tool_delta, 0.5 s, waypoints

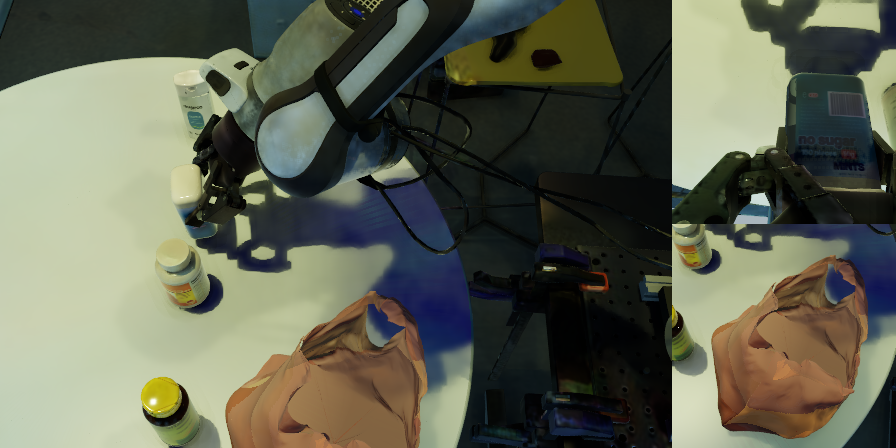R -185 744 518, -60 79 -12, 20 1 -98, 58. Camera 815, 0 84 54, 100 0 0

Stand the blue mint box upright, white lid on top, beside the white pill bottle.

R500495518498492501460
